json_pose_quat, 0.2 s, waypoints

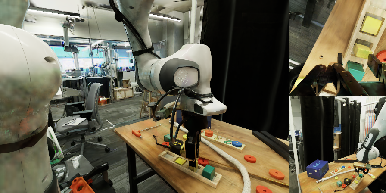R 413 -94 61, 1 -1 -100, 93 36 1, 43. Camera 34 -300 355, 64 74 -21, 75 -66 -3
{"arm": {"position": [0.413, -0.094, 0.061], "rotation": [0.007, 0.567, 0.823, -0.001], "gripper": 0.043}}

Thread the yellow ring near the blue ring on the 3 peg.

{"arm": {"position": [0.379, -0.131, 0.071], "rotation": [-0.001, 0.462, 0.887, 0.000], "gripper": 0.048}}
